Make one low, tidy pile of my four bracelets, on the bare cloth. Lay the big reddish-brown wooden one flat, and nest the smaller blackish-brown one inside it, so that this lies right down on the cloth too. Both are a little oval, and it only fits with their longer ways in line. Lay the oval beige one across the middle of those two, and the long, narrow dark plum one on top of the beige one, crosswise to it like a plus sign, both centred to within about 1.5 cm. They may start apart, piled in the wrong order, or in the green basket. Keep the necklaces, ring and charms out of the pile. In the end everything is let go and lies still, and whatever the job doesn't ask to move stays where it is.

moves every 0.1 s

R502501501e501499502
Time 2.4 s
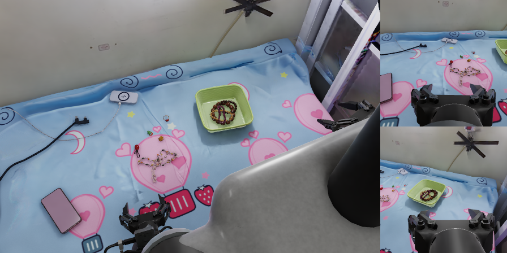C558 R596697386452561563579499561090e665627255 L467729334479557579596498527090e504660194

R507502505499501499500e506497506
R514504511499502498500e512493514
R522506518499503497500e517489522
R528508524498504496500e522486530
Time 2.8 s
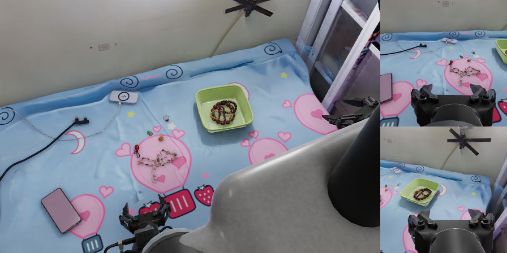C558 R603699392456563564582498558090e669624261 L467729334479557579596498527090e504660194

R532508531498505495500e525483539
R534507538498506494500e526481547
R535506545498507493500e526479556
R533504551498507493500e524478564
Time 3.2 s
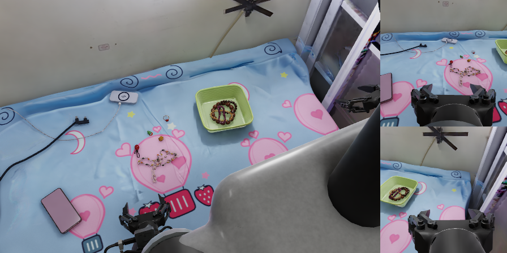C558 R618701408468567567588494548090e678617279 L467729334479557579596498527090e504660194

R528502557498507494500e519478571
R521501563498508494500e514480577
R511499567498508494500e507483583
R499500568497508495500e498486587
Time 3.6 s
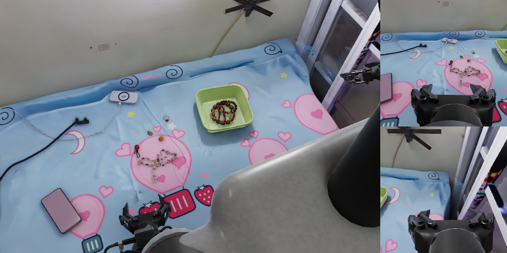C558 R627702429482571568593489536090e683611304 L467729334479557579596498527090e504660194

R486501567497508496500e489490589
R472505563496508497500e480495590
R457510555495508499500e471500588
R443515546493507500500e462506585
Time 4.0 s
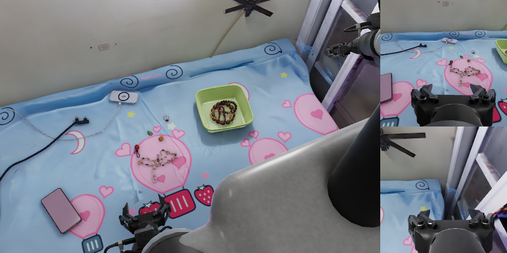C558 R619704456496576565597488520090e674609341 L467729334479557579596498527090e504660194

R430522533491507501500e454512580
R421526521489506502500e447517573
R412530507487505503500e442521565
R409534491485505502500e438525557
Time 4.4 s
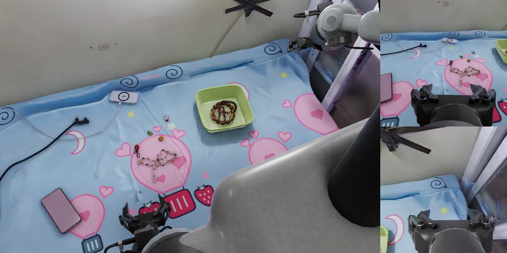C558 R591714462501586551599493509090e655615368 L467729334479557579596498527090e504660194

R406535476483504502500e436527548
R405535464482503503500e435528539
R409532455482502503500e437528530
R416528448482501502500e440528522
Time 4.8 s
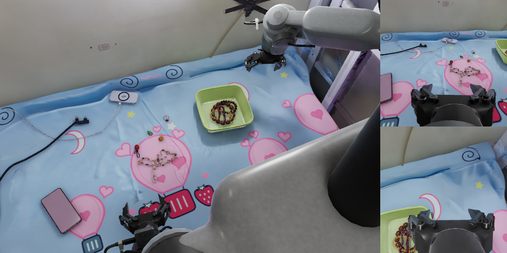C558 R558727447501596528600497504090e632625382 L467729334479557579596498527090e504660194

R423524445482500501500e445526515
R432519445484499501500e450524510
R442514449486498501500e458520506
R455510456488499501500e467516503
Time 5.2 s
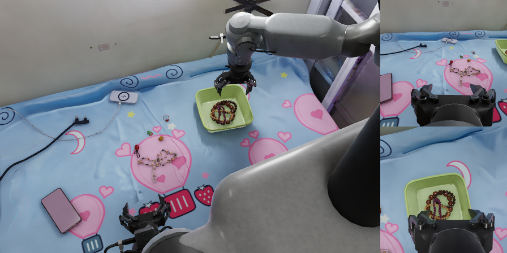C558 R537733428501600508600499504090e615633386 L467729334479557579596498527090e504660194

R468506467491499501500e476512501
R480503480495499501500e485507500
R491502491e493503500
R498501497
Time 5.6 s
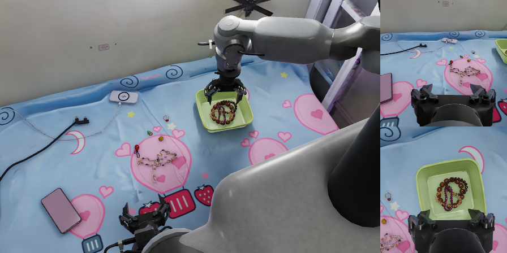C558 R528735419500600500600500505090e609636386 L467729334479557579596498527090e504660194

hold
hold
hold
R501506500499500500460
R502511501499500500460
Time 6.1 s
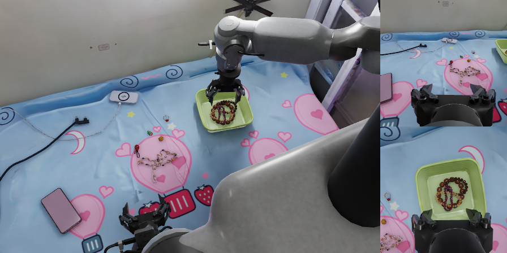C558 R528736419500600500600500505071e608636386 L467729334479557579596498527090e504660194

R503518501500499499460
R504522501500499499460
R505524500500499500466
R506524501500499500478
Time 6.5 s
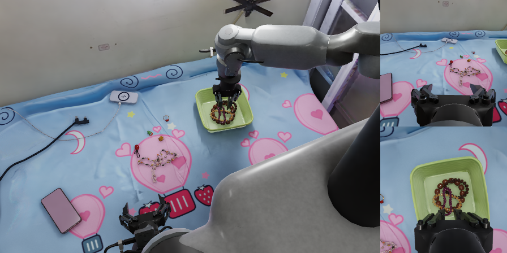C558 R530744420500600500600500506020e607639385 L467729334479557579596498527090e504660194

R505524501500498499492
R504524501
R502522499
R502522499
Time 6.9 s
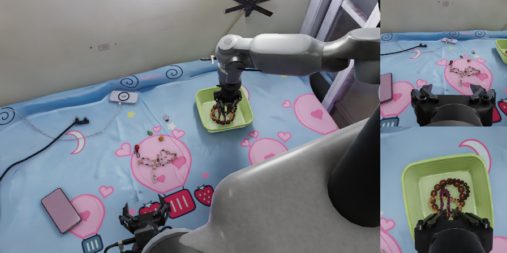C558 R531753421500600500600500507015e606642384 L467729334479557579596498527090e504660194

R501516499499499500500
R500511499
R500505500500499500495
R500503500500499500495
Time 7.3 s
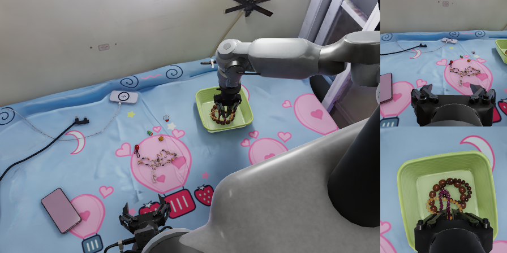C558 R531757421500600499600500508012e604644383 L467729334479557579596498527090e504660194

R500502499500500500487
R500502500500500500490
hold
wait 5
R499494498
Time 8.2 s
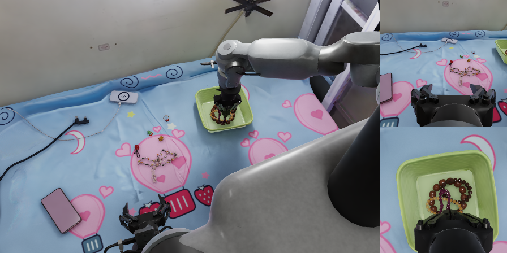C558 R531757420500600499600500509004e605644383 L467729334479557579596498527090e504660194

R498488495
R496470490
R494456488
R489448482501498501498
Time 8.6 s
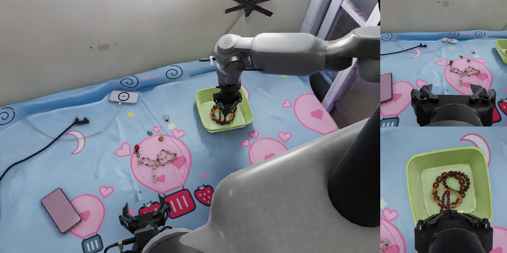C558 R530746415501600499600499509004e608640384 L467729334479557579596498527090e504660194

R487447476501496501498
R482462461501495501498
R479477452501496501498
R478494443500495501498
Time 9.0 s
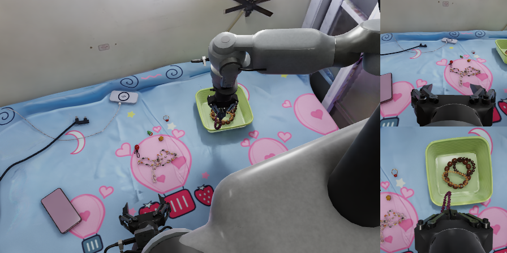C558 R523733400500600501599500513004e609638385 L467729334479557579596498527090e504660194

R477505441499495501498
R479518443499495500498
R480526445499495499498
R482530449499495500498e476514496
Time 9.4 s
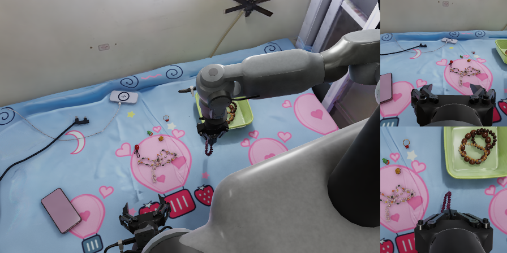C558 R515740379500600500598500519004e602643384 L467729334479557579596498527090e504660194

R483529453499495500498e476512496
R490521469500497499498
R492513479
R496506491
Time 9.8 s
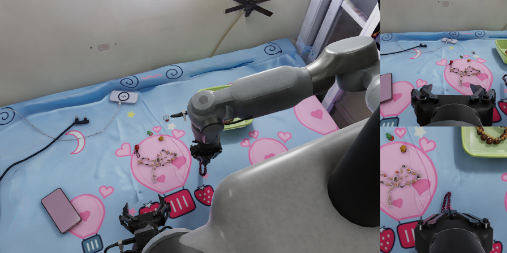C558 R512747368501600500598499522004e596647382 L467729334479557579596498527090e504660194

R499502497
hold
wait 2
R500502502
R500504503
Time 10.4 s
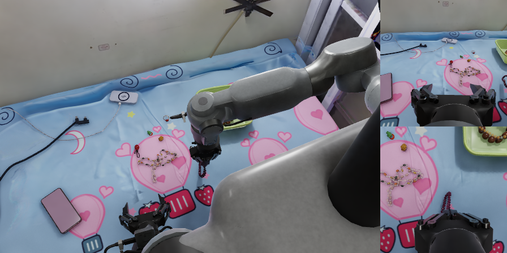C558 R511748367500600500598500522004e596647382 L467729334479557579596498527090e504660194

R500506502
R500506502
R499506501
R499506502
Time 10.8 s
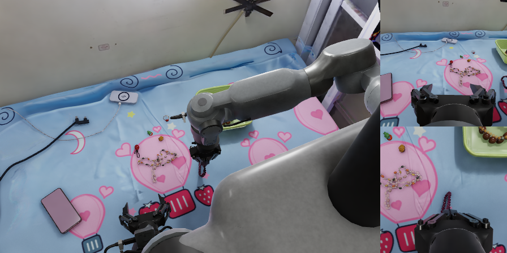C558 R511751369500600500598500522004e595648382 L467729334479557579596498527090e504660194

R499506501e497497502
R499506502e498497502
R500505502
R500504500
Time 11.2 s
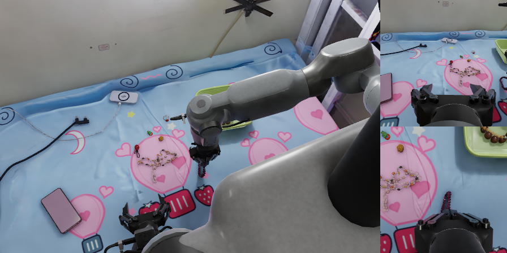C558 R511753369501600500598499522004e594648382 L467729334479557579596498527090e504660194

R501505498
R501506498
R501507498
R501506498
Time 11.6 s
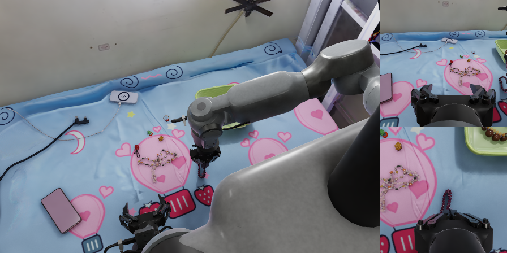C558 R511755369500600500598500522004e594649381 L467729334479557579596498527090e504660194

R501506497
R501506497
R501506497
R501506498
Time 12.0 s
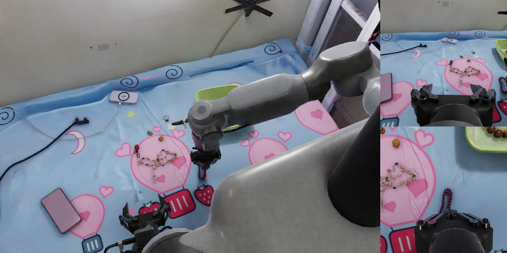C558 R512758368501600500598500522004e594650381 L467729334479557579596498527090e504660194

R502506498
R502506497
R502505496
R502505497
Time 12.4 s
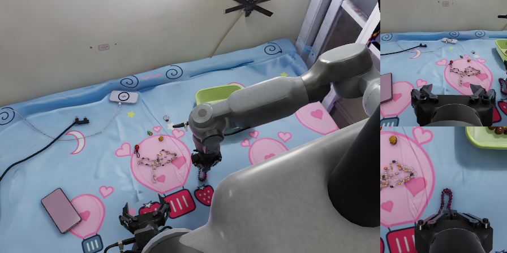C558 R512760367501600500598499522004e594650380 L467729334479557579596498527090e504660194

R501504498
R501504499
R500504499
R500500500
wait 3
R500499500500500500514
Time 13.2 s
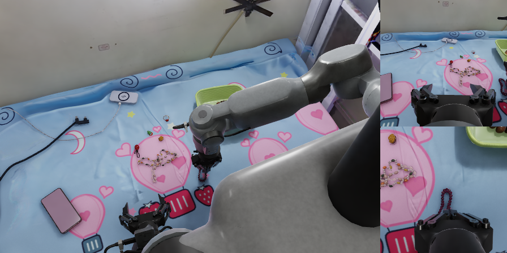C558 R512760367500600500598500522004e595651380 L467729334479557579596498527090e504660194

R500498500500500500510
R501487502500499500508
R503478505
R507469526502484501500
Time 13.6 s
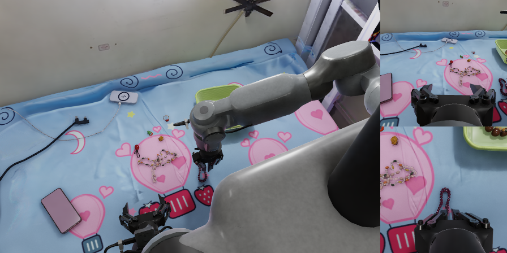C558 R513755368501600499596500528013e597647382 L467729334479557579596498527090e504660194

R513465544503470502500
R519468560505466502500
R521472563505466502500
R523480565504466503500
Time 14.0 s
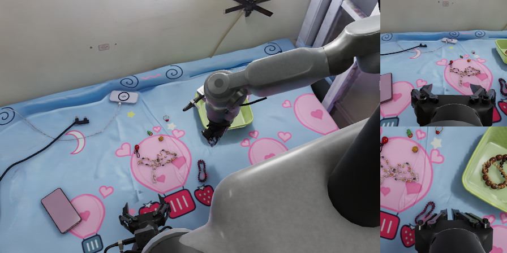C558 R519745387495600502570502571013e604632387 L467729334479557579596498527090e504660194

R524486566504467503500e491401520
R531491574506465501500e474398514
R532494579506461501500e478427505
R533498577505460501500e482453501
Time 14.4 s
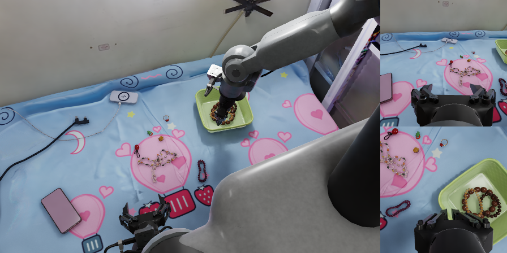C558 R525743408487599502533502594013e600606392 L467729334479557579596498527090e504660194

R534501573503461501500e481471499
R529502555502471499500e481482499
R522501539502482498500
R507500517502493499500
